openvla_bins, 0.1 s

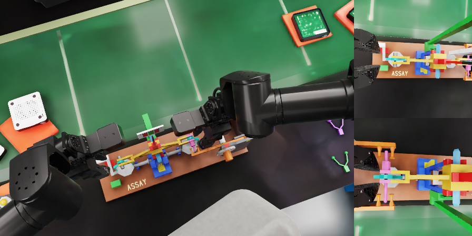R 61 60 1074, -24 37 90, -36 -89 28, 21. L -186 118 967, 24 20 95, 34 90 -28, 21. Camera 1142, 0 -29 -96

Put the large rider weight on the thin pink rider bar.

129 127 126 128 128 128 60 128 128 128 128 128 128 61
